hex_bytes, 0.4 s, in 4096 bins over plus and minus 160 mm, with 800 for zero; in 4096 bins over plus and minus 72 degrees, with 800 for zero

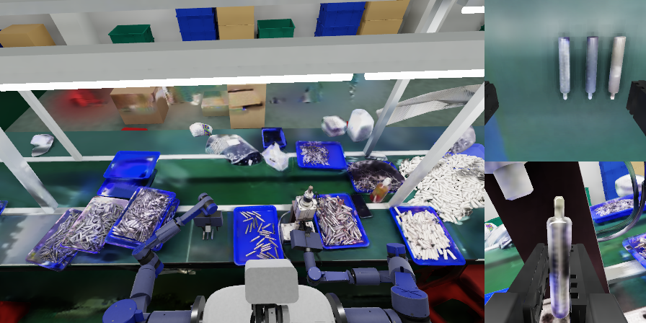R 278 1133 592, 0 1 100, 95 31 -1, 10. L -219 1226 605, 0 100 -7, -100 0 1, 69. Camera 1310, -2 74 67, 100 3 0

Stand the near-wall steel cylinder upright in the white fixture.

7C4825815800800800FFF800800800800800800258
